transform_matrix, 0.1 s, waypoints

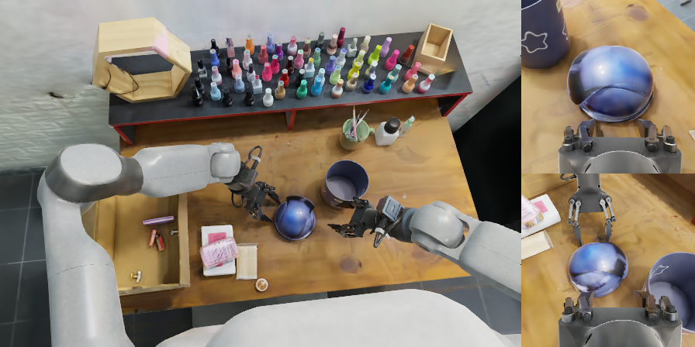R 316 -226 119, 31 46 -83, 83 -55 0, 61. L 370 -69 16, -29 -49 -82, -87 50 0, 63. Camera 121 -1 1070, 33 -4 -94, -11 -99 0
right matrix: 0.457 0.834 0.309 0.316 0.696 -0.552 0.460 -0.226 0.554 0.005 -0.832 0.119; gripper: 0.061
left matrix: -0.408 -0.867 -0.285 0.370 -0.714 0.498 -0.491 -0.069 0.568 0.003 -0.823 0.016; gripper: 0.063

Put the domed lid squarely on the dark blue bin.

right matrix: 0.431 0.868 0.245 0.296 0.750 -0.496 0.438 -0.199 0.502 -0.005 -0.865 0.065; gripper: 0.062
left matrix: -0.410 -0.868 -0.281 0.370 -0.720 0.497 -0.485 -0.069 0.560 0.003 -0.828 0.016; gripper: 0.062
